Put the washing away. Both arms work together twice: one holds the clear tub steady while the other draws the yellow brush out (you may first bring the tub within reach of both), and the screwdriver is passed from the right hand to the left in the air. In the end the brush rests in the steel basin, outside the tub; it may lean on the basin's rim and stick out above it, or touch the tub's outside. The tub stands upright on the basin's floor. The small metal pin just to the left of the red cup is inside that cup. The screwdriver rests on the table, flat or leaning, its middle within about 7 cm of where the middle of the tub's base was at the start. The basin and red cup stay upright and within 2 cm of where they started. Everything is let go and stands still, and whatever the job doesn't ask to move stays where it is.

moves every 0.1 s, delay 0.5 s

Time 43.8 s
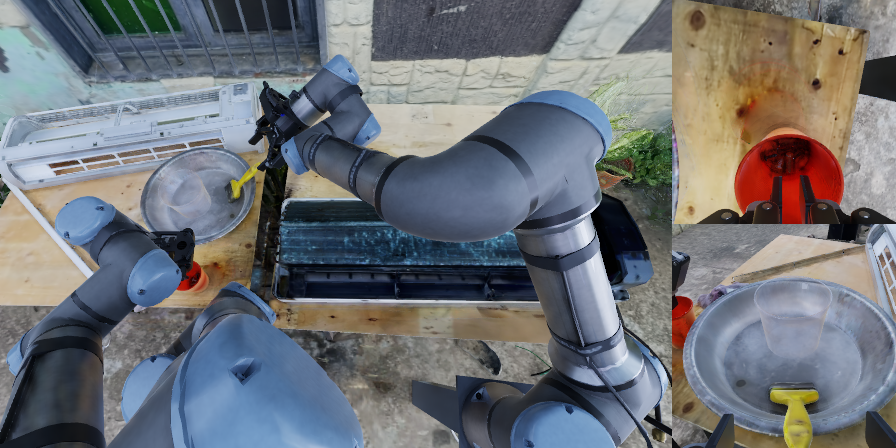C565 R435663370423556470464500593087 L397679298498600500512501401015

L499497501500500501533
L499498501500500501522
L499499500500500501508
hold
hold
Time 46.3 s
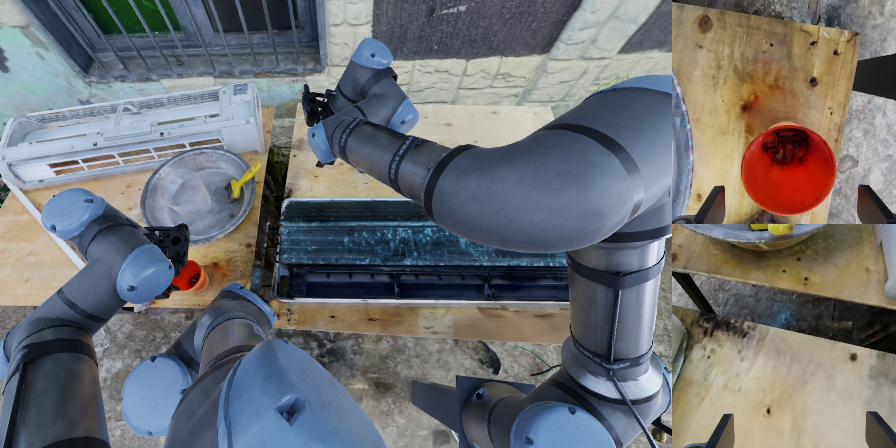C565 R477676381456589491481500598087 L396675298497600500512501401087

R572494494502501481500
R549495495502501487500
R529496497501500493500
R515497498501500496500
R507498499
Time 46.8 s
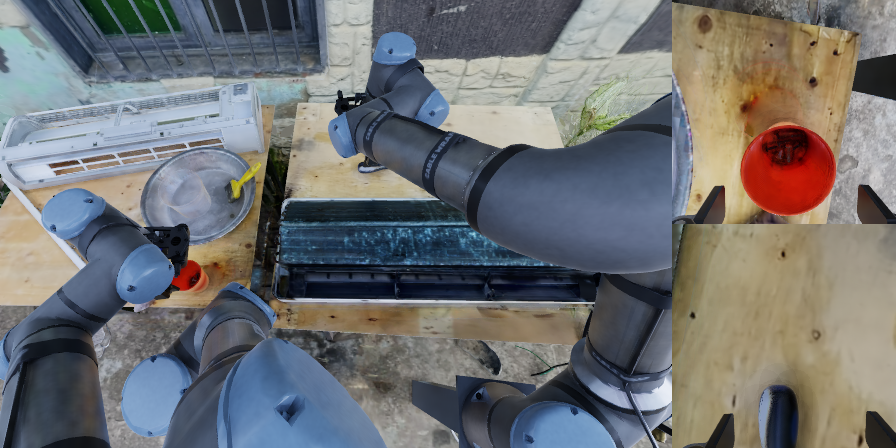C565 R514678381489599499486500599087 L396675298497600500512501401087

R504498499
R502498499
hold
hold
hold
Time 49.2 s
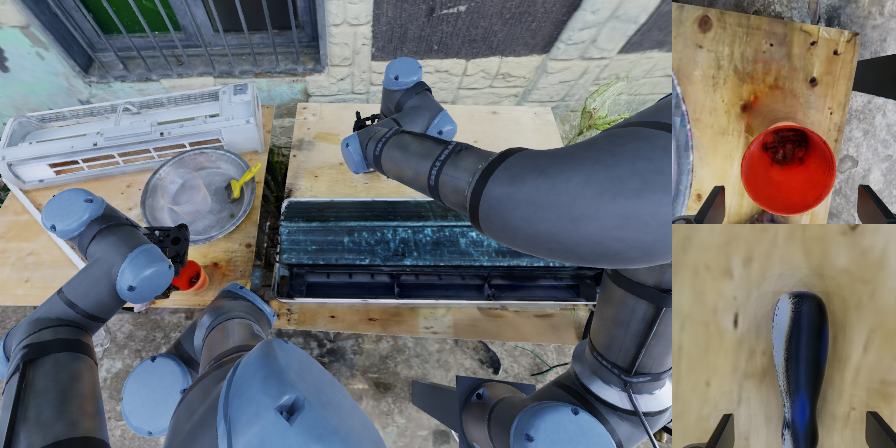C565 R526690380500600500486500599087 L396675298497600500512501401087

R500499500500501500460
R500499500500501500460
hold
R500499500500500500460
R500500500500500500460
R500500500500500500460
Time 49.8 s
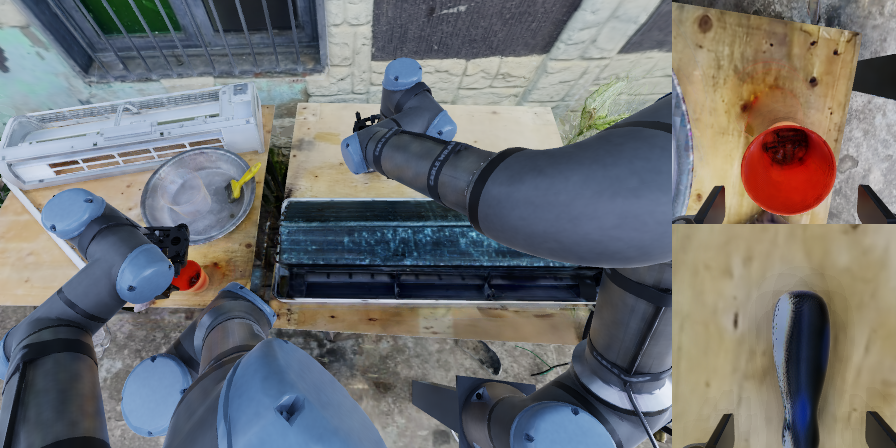C565 R526690380500600500486500599087 L396675298497600500512501401087

R500500500500500500460
R500500500500500500460
R500500500500500500470
R500500500500500500476
R500500500500500500476
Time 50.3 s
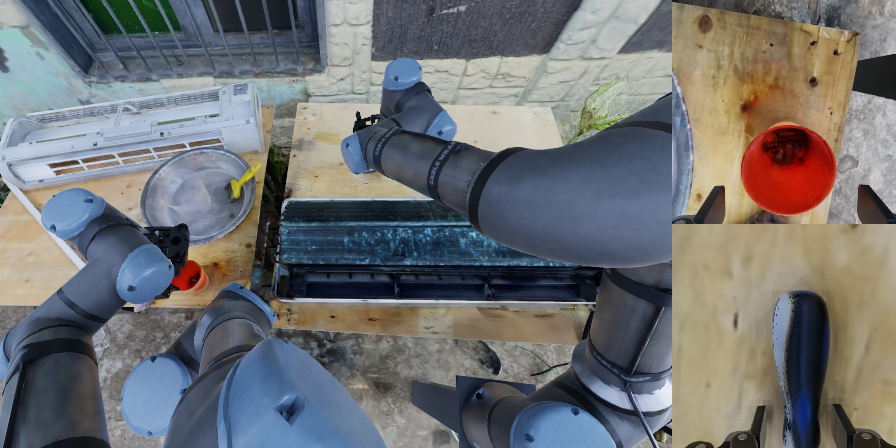C565 R526690380500600500487500599042 L396675298497600500512501401087

R498499501500498501476
R493496503500495503490
R484490506501490506490
R475484509502484510490
R464476512503477514490
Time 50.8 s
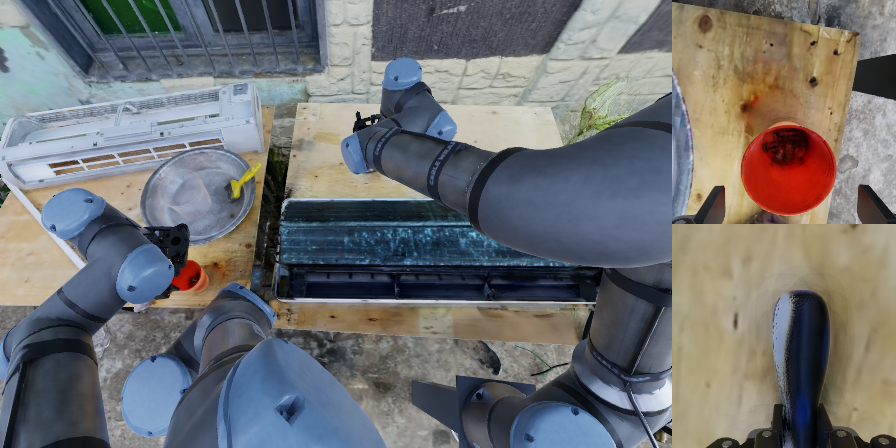C565 R526690380500600500487500599024 L396675298497600500512501401087

R455468515505471518490
R447459517507465521490
R442451518510460524490
R438443518513456526490
R436436518517454527490
R436429517520453527490
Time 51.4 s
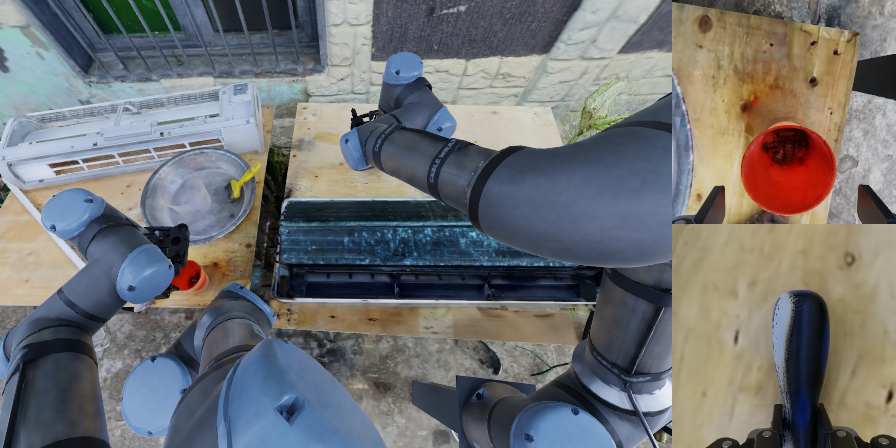C565 R519686382491600501472497596024 L396675298497600500512501401087

R438425515523453527490
R442422513525454526490
R446422510526456525490
R452425507527459523490
R459430505526464521490
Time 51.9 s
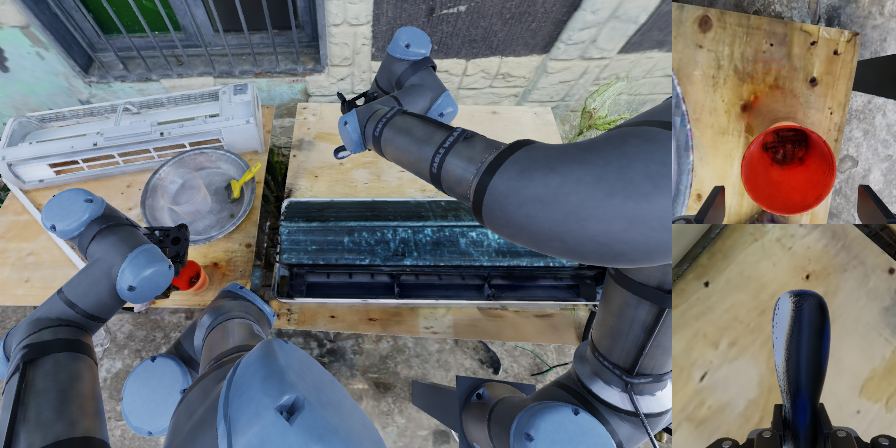C565 R503673387467595502441478577024 L396675298497600500512501401087

R466438503523469518490
R474448502520475515490
R482461501515482511490
R489475501510489507490
R494485500506494504490
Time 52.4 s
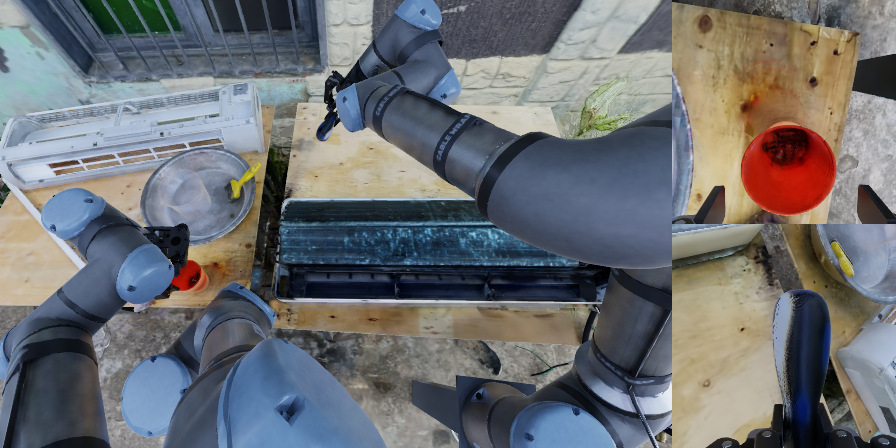C565 R484648390440580502424442530024 L396675298497600500512501401087

R497492500503497502490
R499496500
R499497500
R500498501
hold
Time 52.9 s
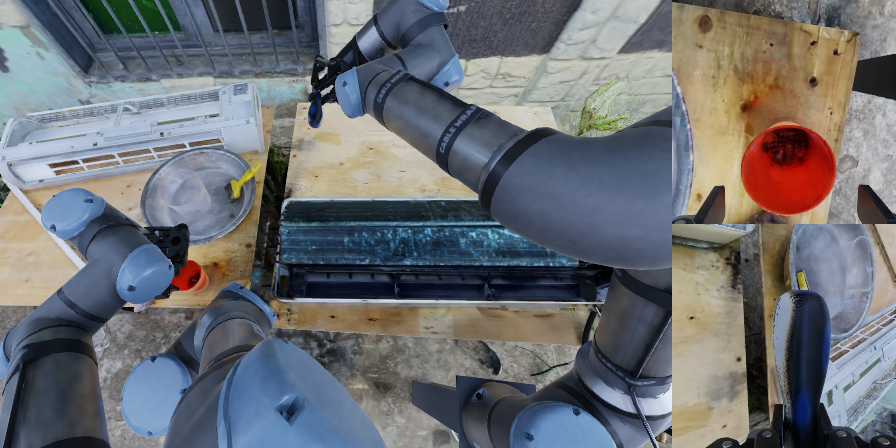C565 R478636391430571501429430504024 L396675298497600500512501401087

hold
hold
L501497505501503499500
L505491517502509496500
L512480536505519492500
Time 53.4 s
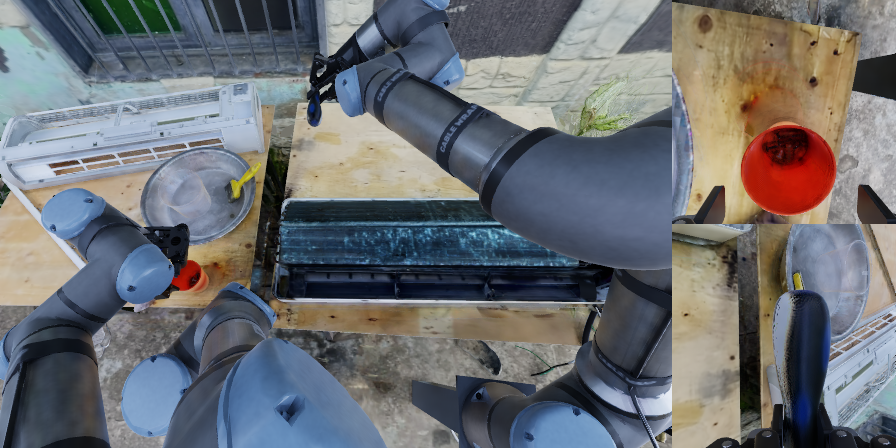C565 R477635391429571501429429502024 L396675298497600500512501401087

L522468558508530488500
L535456581511541484500
L550445600514551480500
L543454582512542484500
L557448592514547482500
L572443599516552479500
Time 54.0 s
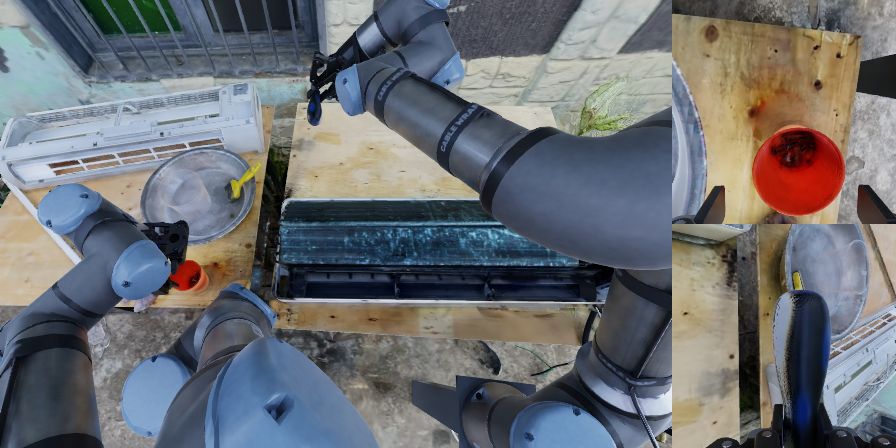C565 R477634391429571501429429502024 L398672303501600503503503400087

L561454580514542483500
L578448589516547480500
L592444592518549478500
L577455573515539482500
L591452576517542480500
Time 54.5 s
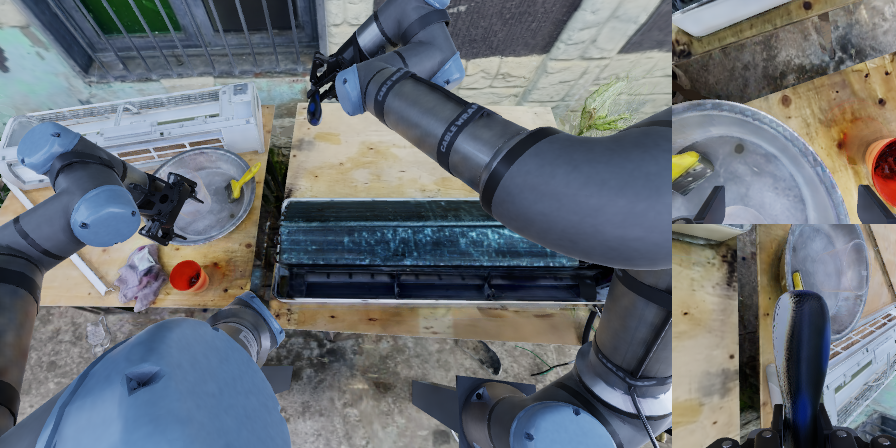C565 R477634391429571501429429502024 L411657330523597510458519411087

L600452573518542479500
L581462556515533483500
L588462554515533482500
L586465548515531483500
L582468542513528484500
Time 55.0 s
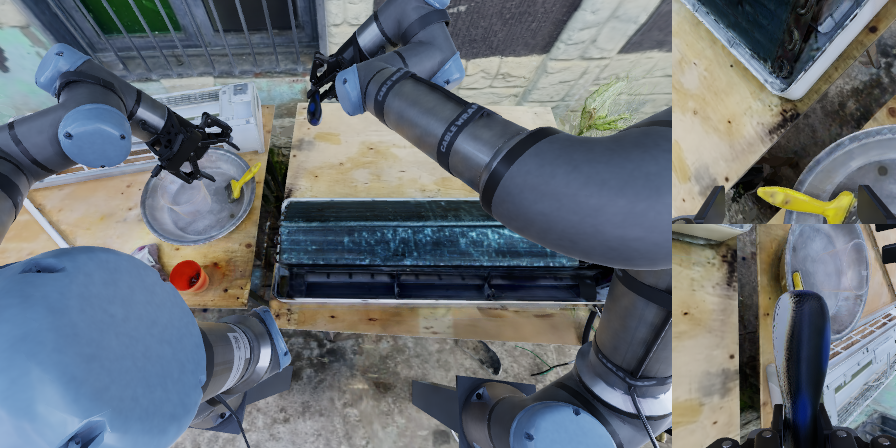C565 R477634391429571502429429502024 L435642355547588509430544444087

L567475533511522487500
L547483521507515491500
L528490512504509494500
L515495506502505497500
L508497503501502498500
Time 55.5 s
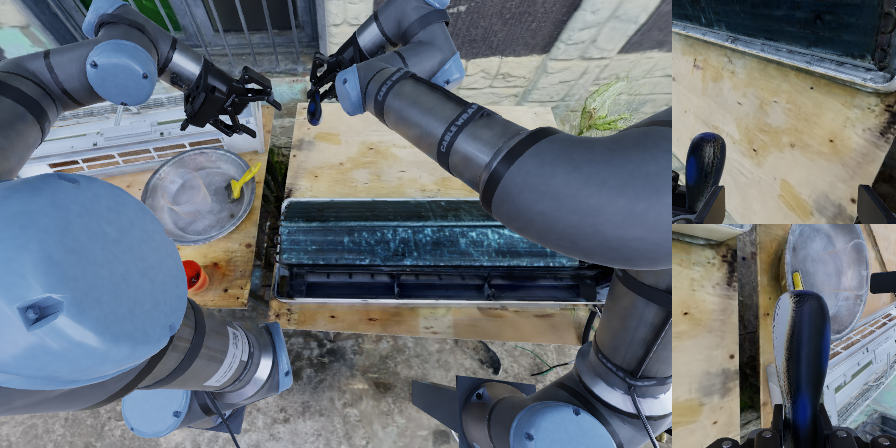C565 R477634391429571502429429502024 L461630373565576502426564480087

L504499502
L502499501
hold
hold
hold
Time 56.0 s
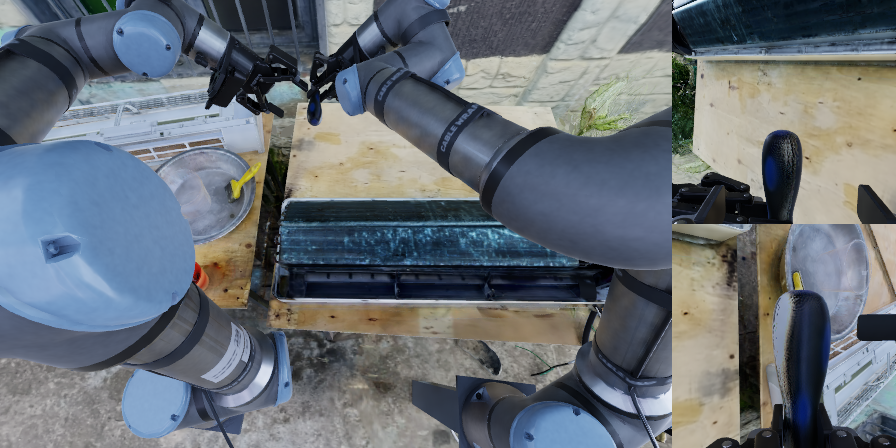C565 R477634391429571502429429502024 L472626378570571498429570493087

hold
L509509500
L526525499
L535533498
L531530498
L522522498
L513513498
L506507499
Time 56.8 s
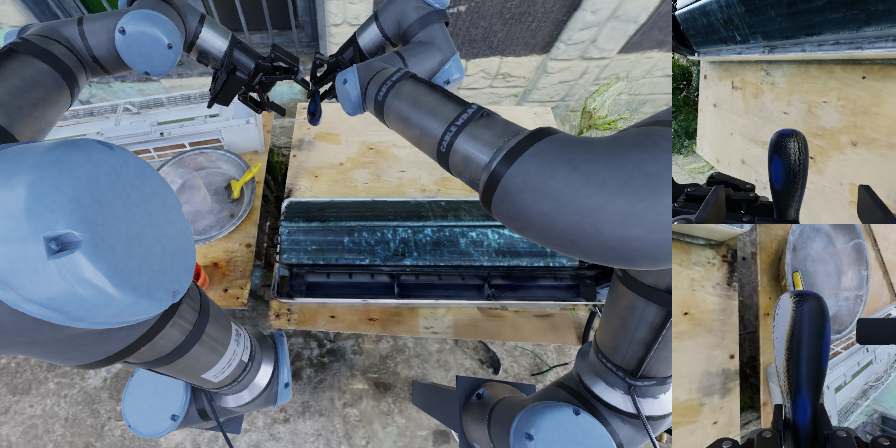C565 R477634391429571501429429502024 L474626378571570498430571493087

L503504499
L501502499
hold
hold
hold
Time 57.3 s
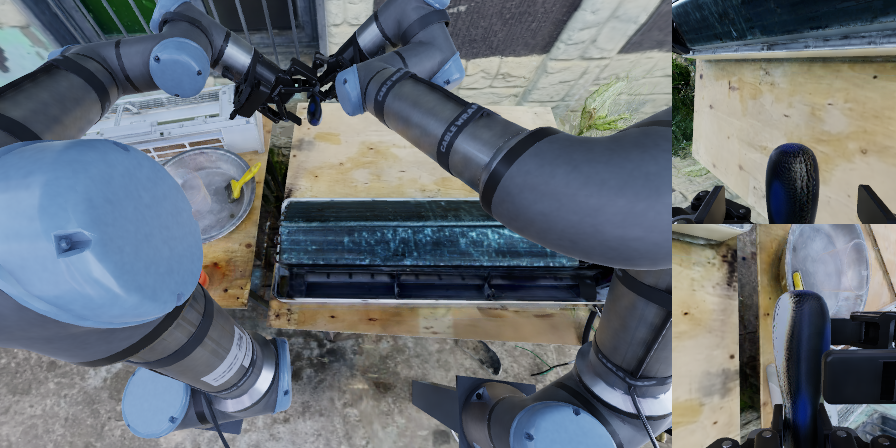C565 R477634391429571501429429502024 L481633378571570498430571493087

hold
hold
hold
L499498501
hold
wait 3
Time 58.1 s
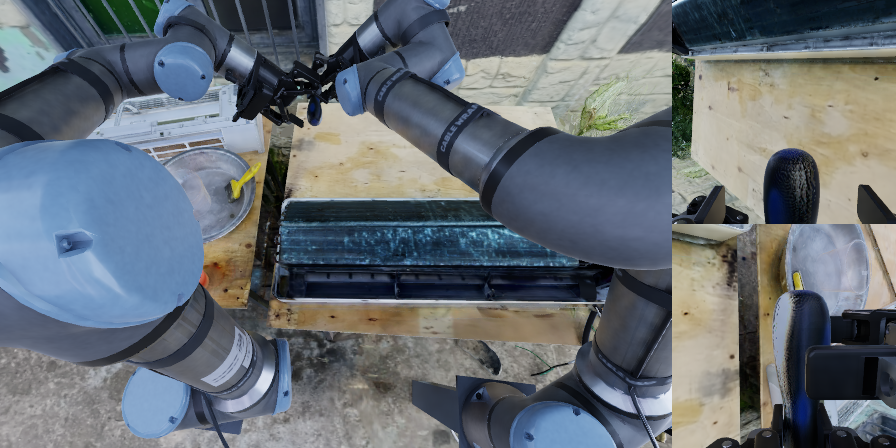C565 R477634391429571501429429502024 L482634377571570498430571493087

hold
L500501500500500500460
L500501499500500500460
L500501499500500500460
hold
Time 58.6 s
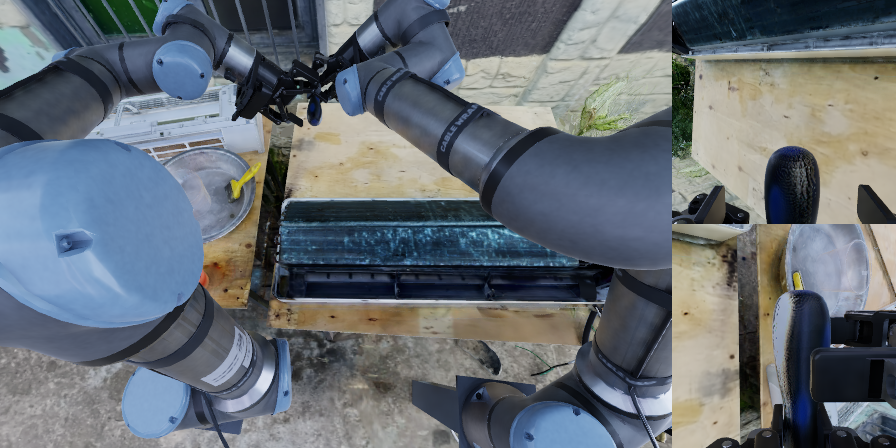C565 R477634391429571501429429502024 L482634378571570498430571493087

L501501499500500500460
L501501500500500500460
L500501500500500500460
L500501500500500500460
L500501500500500500464
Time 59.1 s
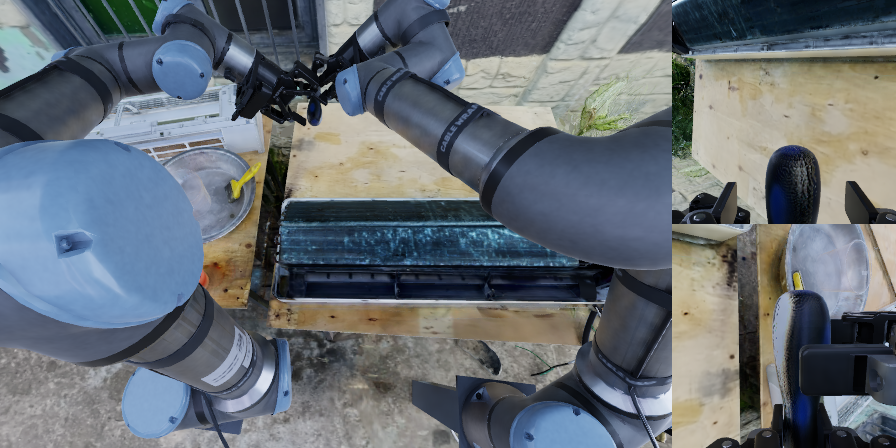C565 R477634391429571501429429502024 L482634378571570498430571493060

L500500500500500500464
R500500500500500500540 L500500500500500500464
R500500500500500500540
R504495500500500500540
R508491499500500500540
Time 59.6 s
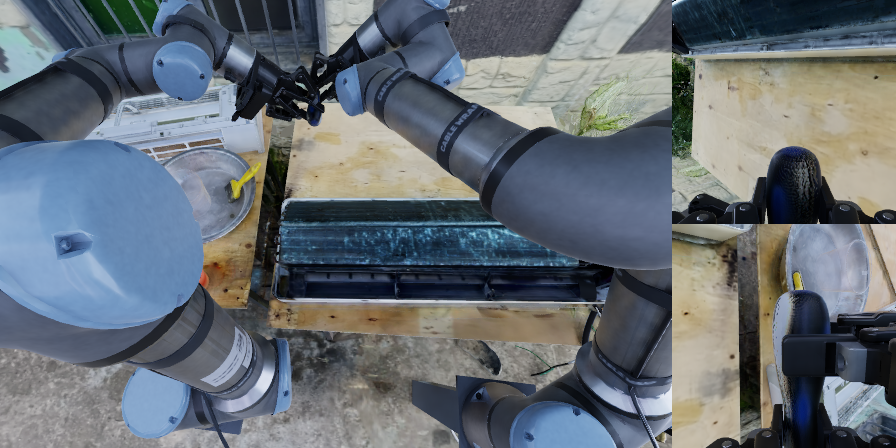C565 R477635391429571501429429502024 L482634378571570498430571493036

R512487499500500500540
R513485500501500500540
R514484500501500500530
R515483500501500500523
R516482500500500500521
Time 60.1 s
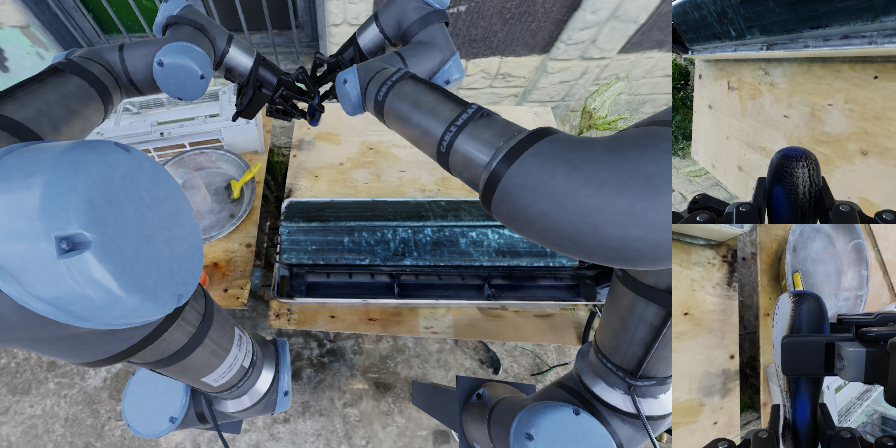C565 R478635391430571501429430502043 L482634378571570498430571493036

R514483500500500500511
R511487500
R507491501
R504494501
R502495501
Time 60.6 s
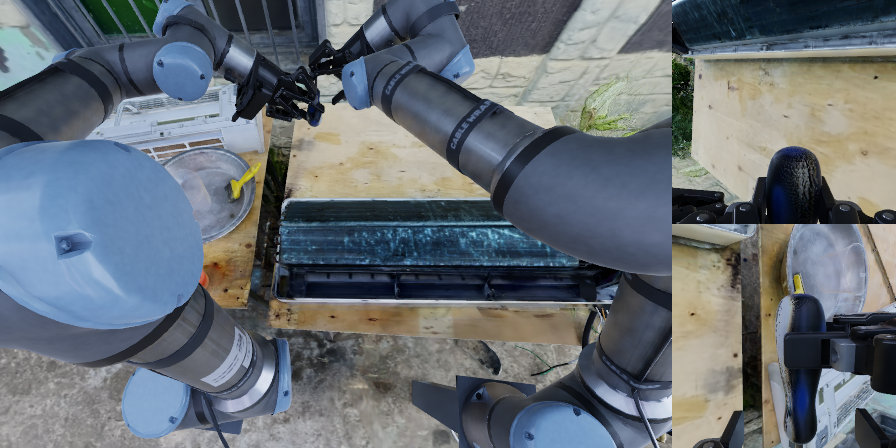C565 R482631391430571501429430502085 L482634378571570498430571493036

R501496501
R501497500
R501497500
R501498500
hold
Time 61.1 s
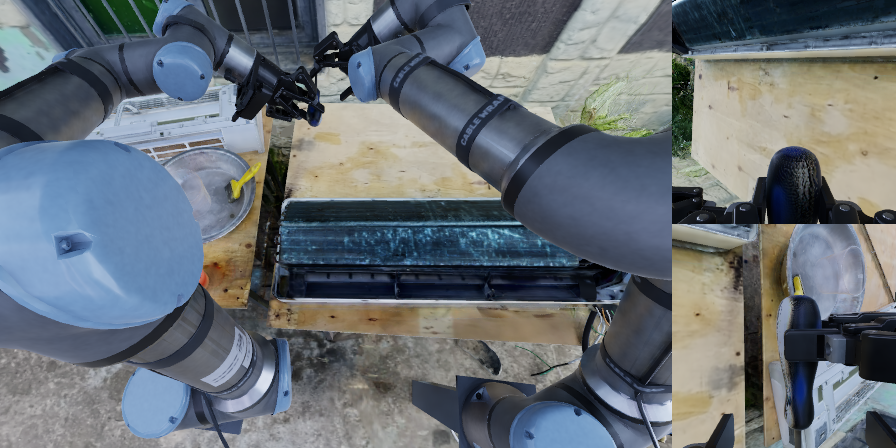C565 R484628391430571501429430502087 L482634378571570498430571493036

hold
hold
hold
hold
L496502501501501501490
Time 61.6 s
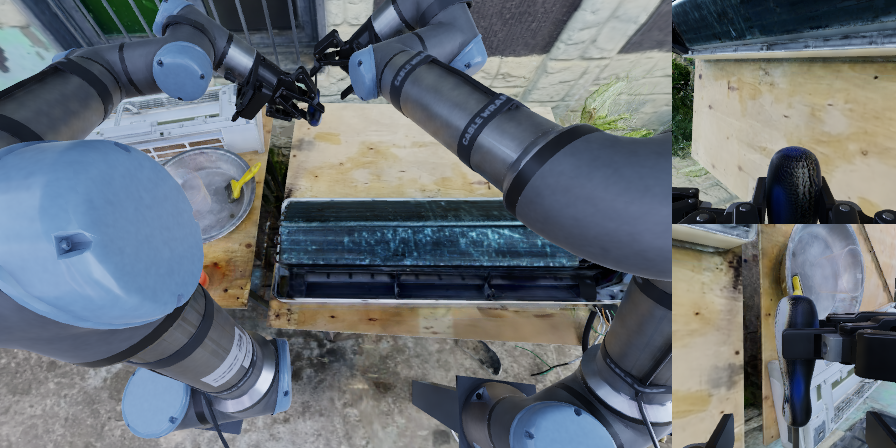C565 R484627391430571501429429502087 L482634378571570498430571493036

L483506503503501503490
L463512507506502506490
L437519511510503509490
L411527512513504513490
L386533510516506517490
L362538506518507521490
L388531502514506518490
L374533495513507520490
L360534485512509523490
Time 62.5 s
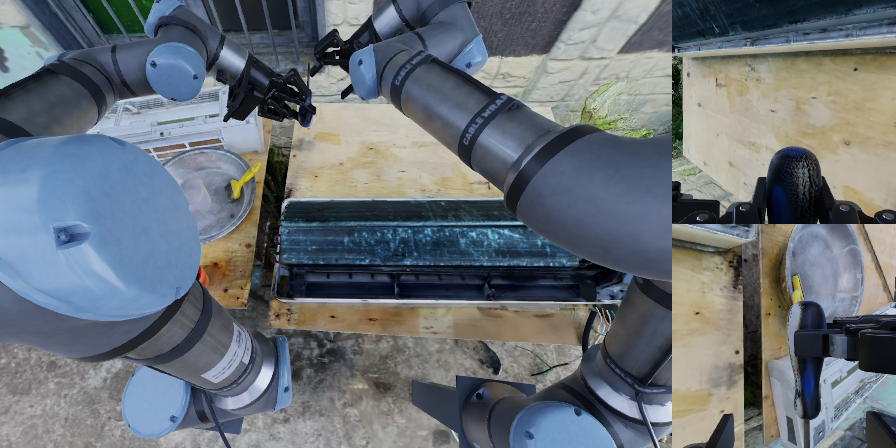C565 R484627391430571501429430502087 L472637380567574501426567499036

L386527485509507519490
L368529474508509522490
L403521478506507517490
L383524466505509520490
L367526452503511523490
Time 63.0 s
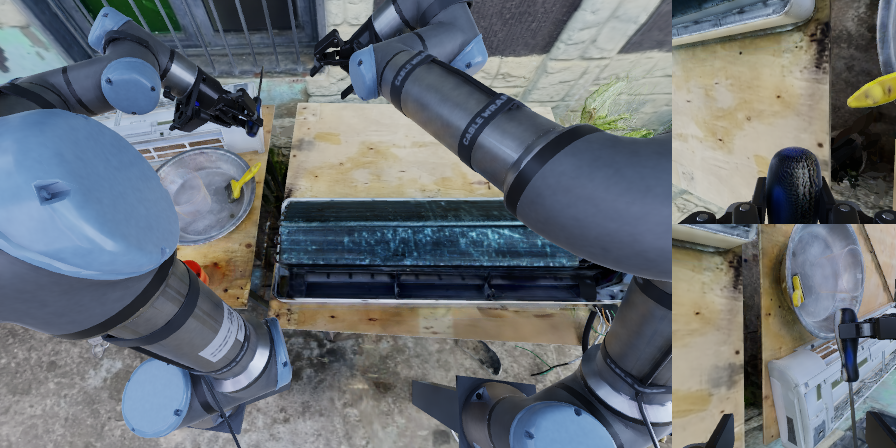C565 R484627391430571501429430502087 L435647381552585510415550514036

L390521458502509519490
L377522443499511521490
L372521430497512522490
L399516441497509517490
L394515429494510518490
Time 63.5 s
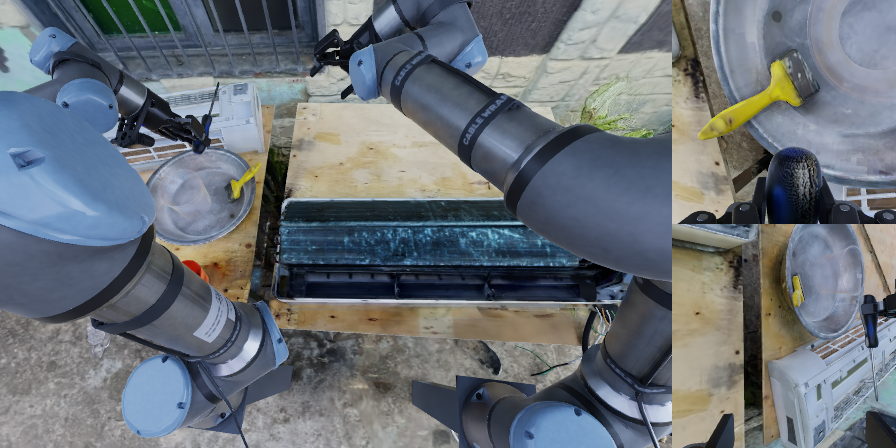C565 R484627391430571501429430502087 L399655374534593513408530525036

L396513421492510517490
L419510436493508514490
L420509429492508513490
L427507427491508512490
L431506426490508511490
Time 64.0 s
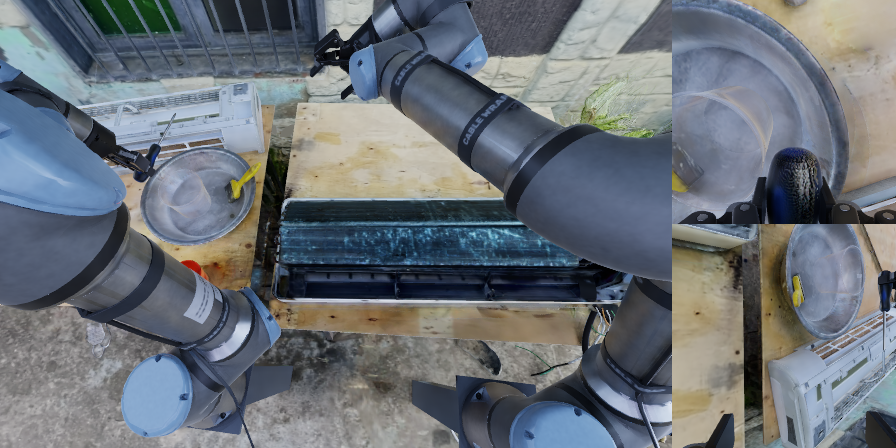C565 R484627391430571501429430502087 L363661356515598509407510535036

L441505432491507509490
L456503446493506507490
L472502464495504504490
L484501478497502503490
L492501489
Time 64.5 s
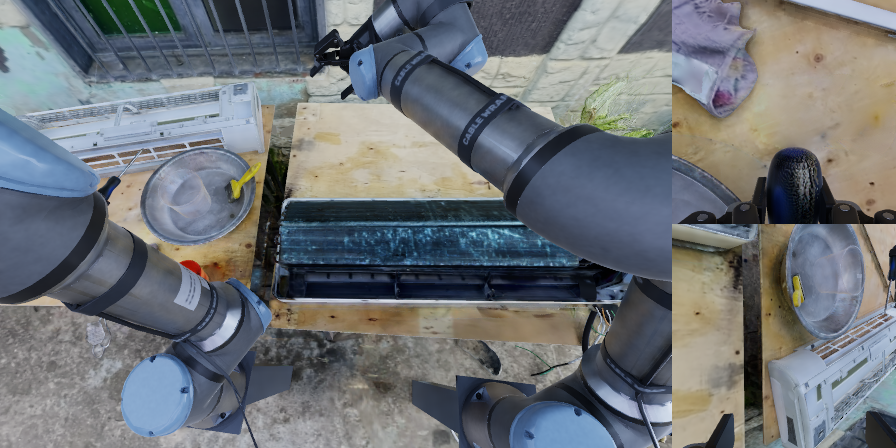C565 R484627391430571501429430502087 L338664335500600501410500543036

L496500494
L498500497
L499500498
hold
hold
